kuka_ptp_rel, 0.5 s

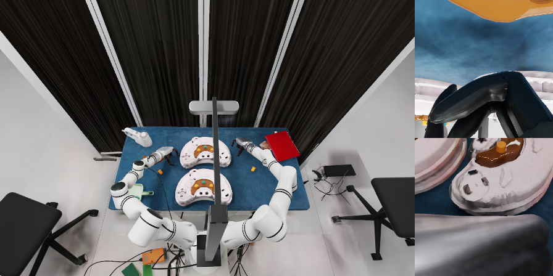R joints 52 -93 38 -43 -9 -9 -61, 556 -176 68, -19 59 -78, 97 24 -6, 72, tips -19 83 132, -29 141 144, -35 81 101, -52 80 94, -58 82 63. L joints -37 -94 -51 -46 18 -19 69, 496 214 39, -21 -65 -73, 97 -25 -6, 72, tips 12 79 137, 23 137 149, 29 81 93, 42 77 76, 60 72 74. Camera -174 23 1278, 56 -1 -83, 1 -100 2

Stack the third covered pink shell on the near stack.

R: PTP_REL {A1 -5.20, A2 -0.51, A3 3.81, A4 -2.75, A5 -2.50, A6 -2.80, A7 -4.08}
R: GRIP(79.2)
R: SET_index({index_x 0.0, index_y 0.9, index_z 0.0})
L: GRIP(80.3)
